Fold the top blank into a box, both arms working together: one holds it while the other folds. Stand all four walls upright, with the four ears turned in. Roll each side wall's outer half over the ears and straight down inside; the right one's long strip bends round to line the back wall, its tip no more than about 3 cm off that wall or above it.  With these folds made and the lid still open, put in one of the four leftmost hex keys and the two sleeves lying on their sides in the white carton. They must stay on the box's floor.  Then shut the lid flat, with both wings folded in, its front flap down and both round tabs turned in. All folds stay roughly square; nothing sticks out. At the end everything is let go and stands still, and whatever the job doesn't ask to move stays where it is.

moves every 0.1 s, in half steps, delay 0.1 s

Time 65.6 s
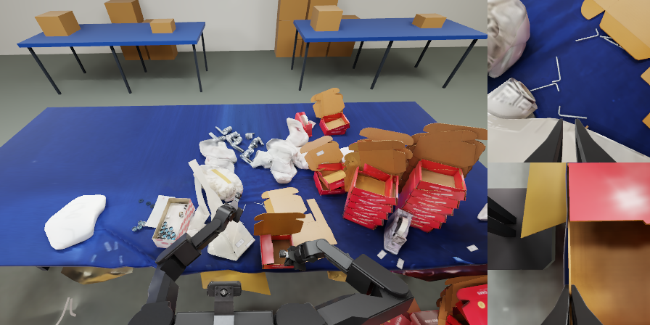C545 R544774348447585498497500600002e619700304 L489756415530575559588502453011e414739344

R496510505 L527558601499466498508
R499512504 L522560602499464498505
R499512502 L504542564496476501500
R499508502 L491526522491488502500
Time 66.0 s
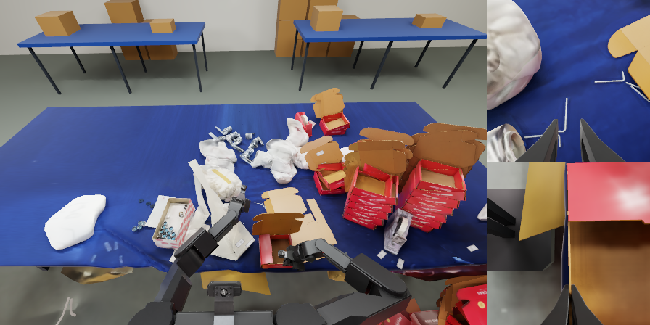C545 R543774349447585498496500600002e618700305 L497764433519572566596501472019e431736348

R499506504 L484514506496494499500
R499506504 L486508504
R499508502 L487508502
R499508502 L489508503
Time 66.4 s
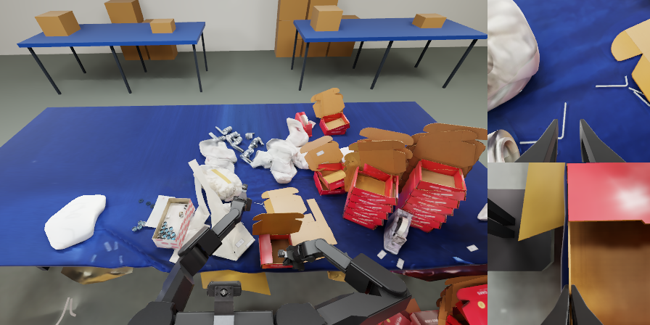C545 R543774349447585498496500600002e618700305 L497765434517573566597501474019e435735349

R501506502 L489508501
R501506502 L491508502
R501506502 L493504502
R501506502 L496504501
